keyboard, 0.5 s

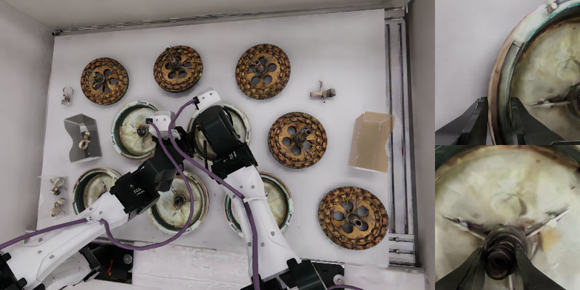R -129 658 97, -40 78 49, 86 14 49, 22. L -214 637 92, 9 58 81, 99 -14 -1, 16. Camera 698, -19 98 9, 98 19 0

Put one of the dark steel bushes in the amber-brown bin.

R> d39 r40 w10 k1 q3 l2 x22 L> x16
